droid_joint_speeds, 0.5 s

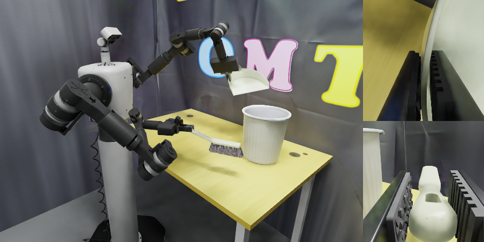R joints -45 95 0 -115 -61 124 61, 441 -135 218, 96 -29 7, -29 -96 2, 22. L joints -40 95 35 -45 71 -97 73, 641 208 399, 33 46 -82, 91 -37 16, 6. Camera 504 -1153 627, -10 93 -34, 99 10 0

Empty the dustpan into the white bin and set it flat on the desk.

[0.00, 0.00, 0.00, 0.00, 0.00, 0.00, 0.00, 1.00, 0.16, 0.05, 0.80, 0.02, -0.90, 0.03, -0.80, 1.00]
